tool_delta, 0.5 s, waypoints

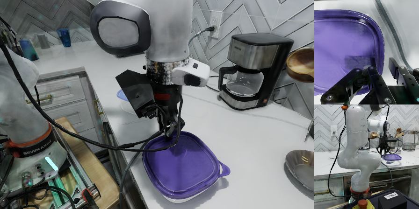R 17 328 334, 0 100 0, -42 0 91, 29. Camera 398, -1 57 82, 100 2 0

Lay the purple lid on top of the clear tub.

R499499473500500500507
